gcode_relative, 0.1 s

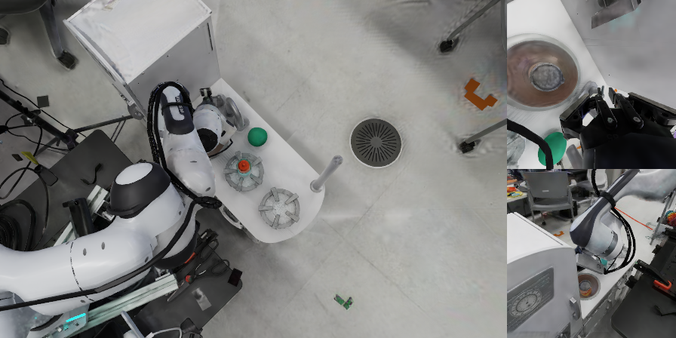R 635 235 93, 38 51 -77, 43 65 63, 22. Camera 391 -257 1376, 15 17 -97, 75 -66 0

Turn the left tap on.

G91 G1 X3.8 Y4.6 Z-6.5 A0.0 B0.0 C0.0 S22.7
